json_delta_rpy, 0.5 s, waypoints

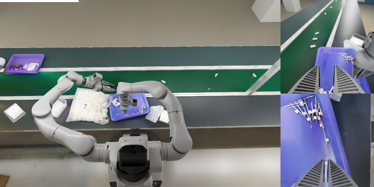R 439 72 43, 2 0 -100, -100 6 -2, 8. L 567 174 220, 18 -75 -64, -96 -27 4, 36. Camera -183 -16 1326, 53 -2 -85, -2 -100 1

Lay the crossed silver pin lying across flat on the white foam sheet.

{"right": {"position": {"x": 10.8, "y": -139.1, "z": 35.2}, "rotation": {"roll": 0.0, "pitch": -2.4, "yaw": 34.9}, "grip": 0.00}, "left": {"position": {"x": 0.2, "y": -0.1, "z": 0.2}, "grip": 0.31}}
